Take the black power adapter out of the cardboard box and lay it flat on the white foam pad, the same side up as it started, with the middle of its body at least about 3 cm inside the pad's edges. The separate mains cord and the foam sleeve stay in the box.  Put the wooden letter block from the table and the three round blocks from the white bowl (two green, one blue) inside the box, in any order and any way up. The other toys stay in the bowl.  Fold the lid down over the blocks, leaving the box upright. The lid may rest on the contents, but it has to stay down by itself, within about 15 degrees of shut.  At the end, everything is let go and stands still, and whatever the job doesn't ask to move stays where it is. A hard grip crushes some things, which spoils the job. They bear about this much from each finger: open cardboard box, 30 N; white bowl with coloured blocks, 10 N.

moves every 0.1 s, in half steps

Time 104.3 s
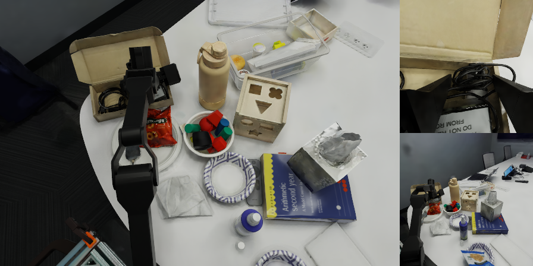C564 R461683388496574568595481525063

R500500502502502494460
R500502500500500496460
R496500500500500500460
R500500500500500500460
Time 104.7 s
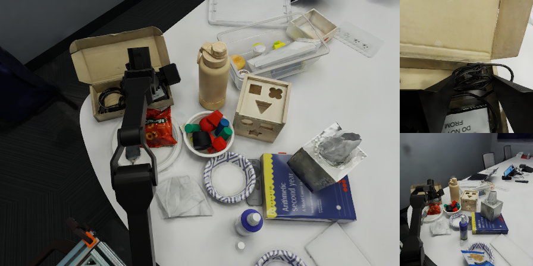C564 R462683388499573568595479524051

R498500500500500500460
R498498500500500500460
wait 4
R498488500502500496490
R498476500503502492490
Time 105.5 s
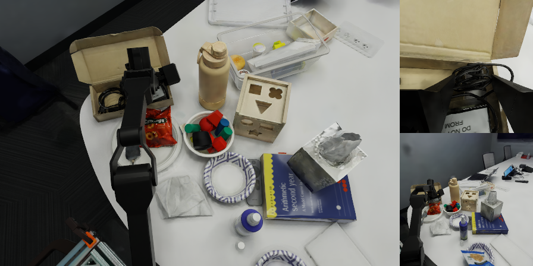C564 R462683388499573568595478524051

R500480498503502492490
R502470500509504483490
R504460502514508475490
R506468502512506481490
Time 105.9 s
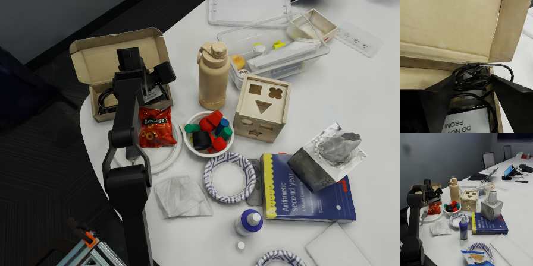C564 R460680387510570571591465522051

R504466502514504481490
R506460502518506477490
R506468502513506483490
R504466502521498490490
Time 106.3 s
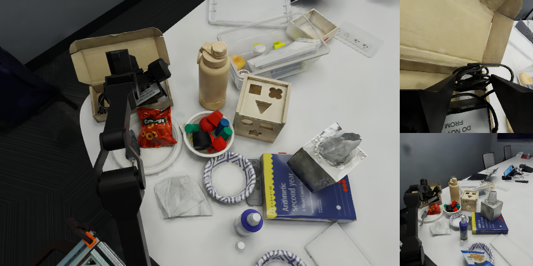C564 R460676387519562576586452518051

R508462503529494488490
R510458499537494487490
R506456495539496491490
R505460490538496497490
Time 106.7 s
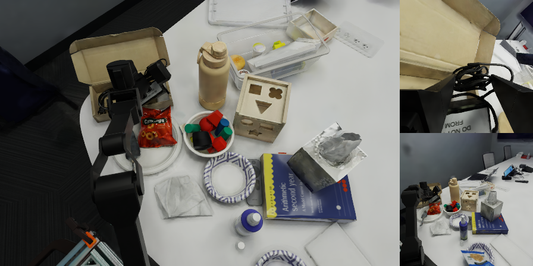C564 R461671386518542589582444510051

R505462488538496499490
R504470494524498500490
R504480500510500501490
R504486502
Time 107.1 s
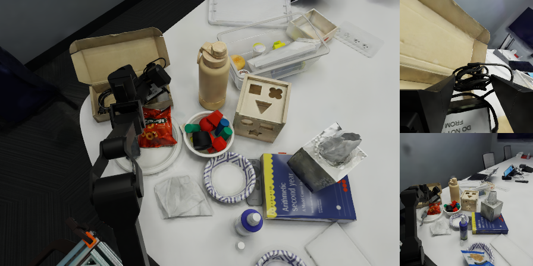C564 R461668385516531594581442505051

R506486502
R504484502
R502484502
R502488502
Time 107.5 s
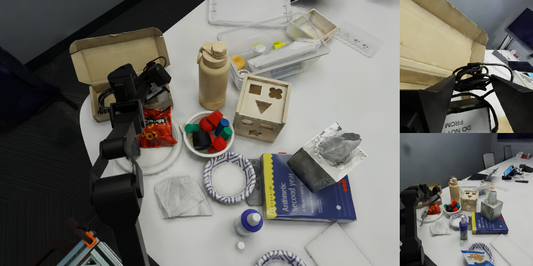C564 R461667385517530594582442504051

R502494500
R502496500
hold
hold
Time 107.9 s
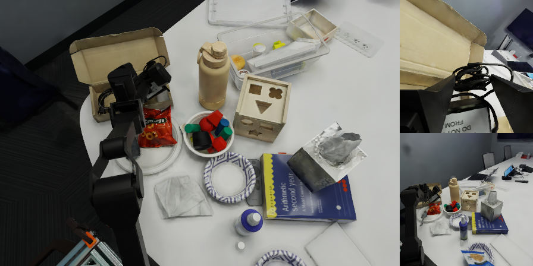C564 R461666386517530594582443504051

hold
R502488496512496501490
R503476492522494502490
R505474490524492504490
R503472490520492504490
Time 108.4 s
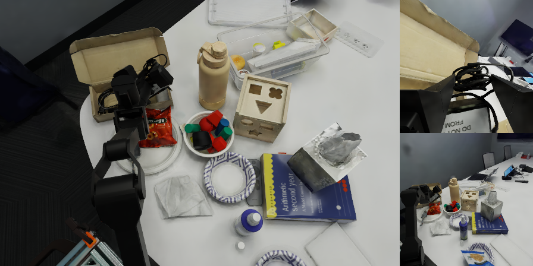C564 R462662384513518598583444499051

R501472490518492502490
R499472490516490501490
R499476492512492501490
R497476492510492503490
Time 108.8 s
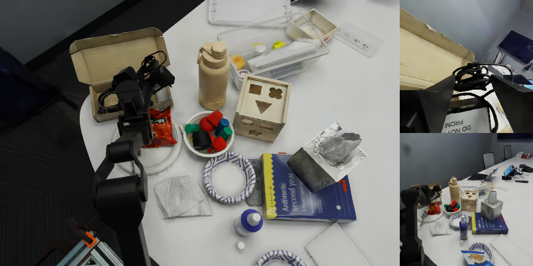C564 R462657383507508599584446499051

R499474490510492503490
R497470488510490501490
R497470488510490501490
R497470490510490501490
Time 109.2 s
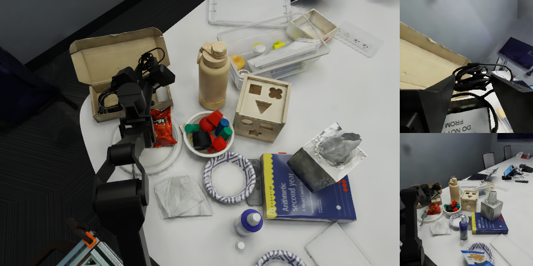C564 R461651381501501600585447500051

R497474490508492503490
R497474490508492503490
R497472488510492501490
R497472488510490501490
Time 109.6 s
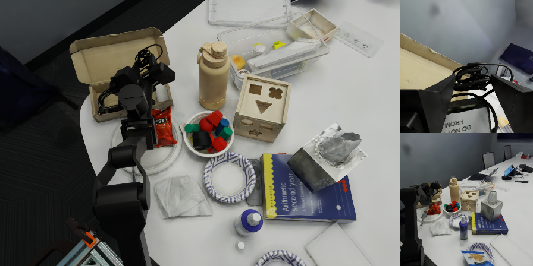C564 R461645379495495600586448502051

R495472488510490501490
R497480492508492501490
R498490496
hold
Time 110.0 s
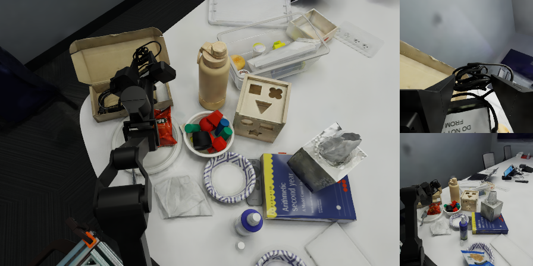C564 R460642377491491599586448503051

hold
hold
R510496499498502500490
R535482495498506500490
R572464484498512500490
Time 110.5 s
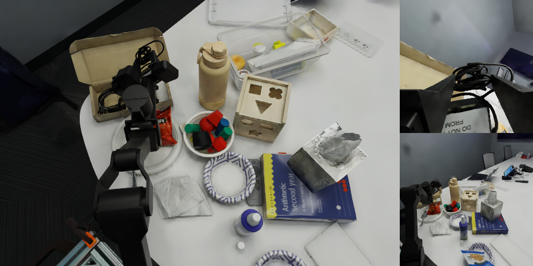C564 R465640377493492599586448502051

R607448471498520502490
R630438455496526502490
R646430436496530500490
R660428415496532500490
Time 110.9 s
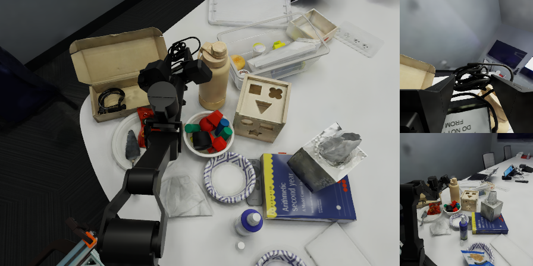C564 R491626366511494599585449487051

R659432395496534502490
R653438376494536501490
R640444361494538501490
R625454352494538501490
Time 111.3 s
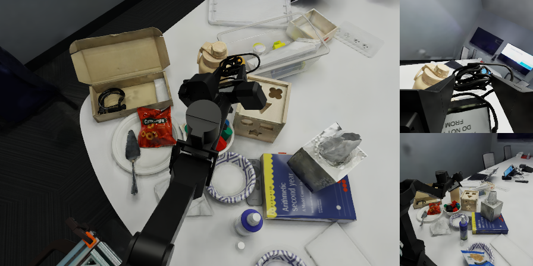C564 R519615345533497594581449470051

R605468348496536502490
R583478352496534502490
R564490365496532502490
R548496382496528504490
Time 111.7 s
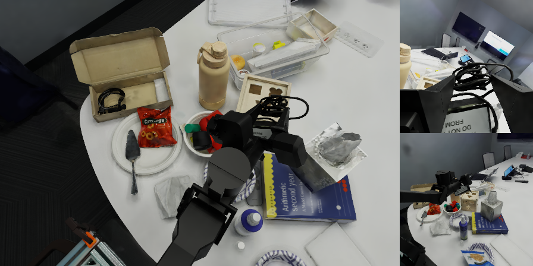C564 R537609315555500584572449453051

R534500403498522502490
R522502428498516502490
R512504459498510502490
R503502484
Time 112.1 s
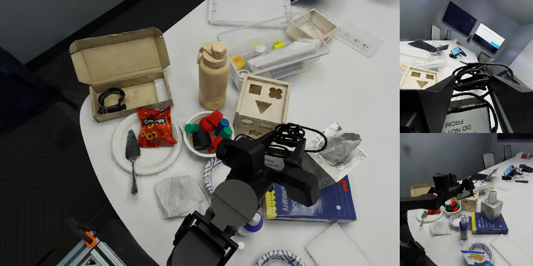C564 R542609300565502576566449445051

hold
hold
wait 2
R508502499500502500490
R531510495502508500490
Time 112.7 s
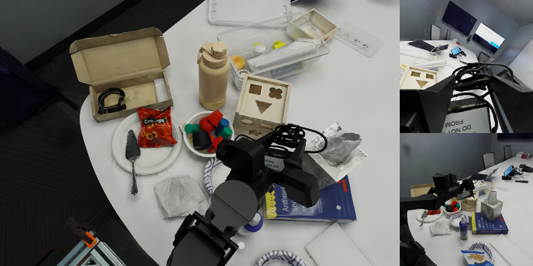C564 R543609300566502575565449444051

R563522487502516500490
R592536476502526500490
R614548461502532500490
R629560443504538500490
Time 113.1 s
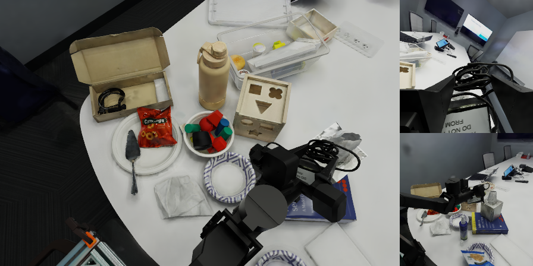C564 R562617293579501562554450432051

R635572421506542499490
R633580401506544499490
R624588382504544498490
R609592369504544500490
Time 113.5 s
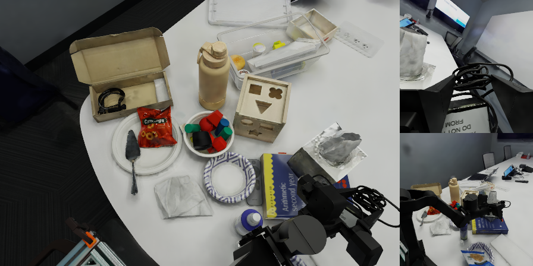C564 R588634272594499535530452418051

R588588361504542498490
R566586361504540498490
R547578372504536498490
R529566390504528498490
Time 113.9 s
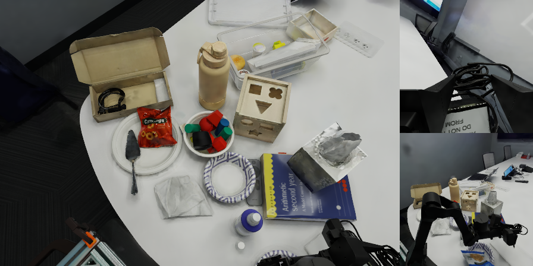C564 R600650245600497509507454411051

R515550415502522498490
R506528450500512498490
R501512484
R500504496
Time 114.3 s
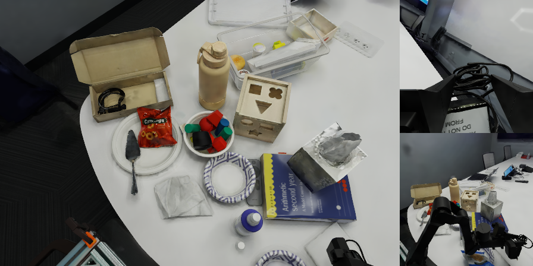C564 R602655236600496501499455411051

hold
hold
hold
R499512506496494504490
R497522510494490505490
